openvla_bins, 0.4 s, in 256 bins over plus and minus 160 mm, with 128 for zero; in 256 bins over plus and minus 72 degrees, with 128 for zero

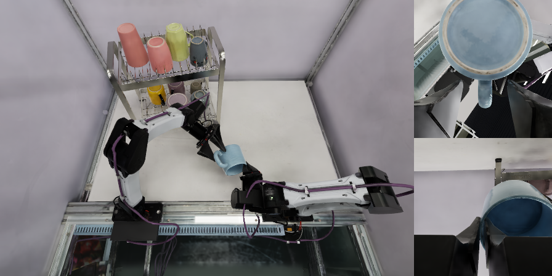R 152 111 762, -12 -36 93, -99 11 -8, 6. L 46 59 750, 79 60 11, 54 -62 -57, 59. Camera 848, -2 -50 -87

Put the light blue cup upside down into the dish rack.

128 128 128 128 128 128 0 135 138 124 128 128 128 168
